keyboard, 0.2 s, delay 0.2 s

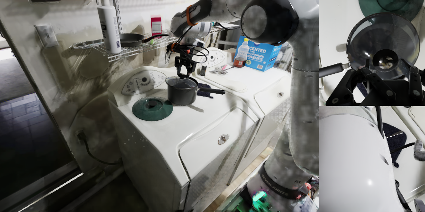R 136 406 858, -7 99 -8, -65 2 76, 69. Camera 570, -1 59 81, 100 1 0

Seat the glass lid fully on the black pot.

> x3
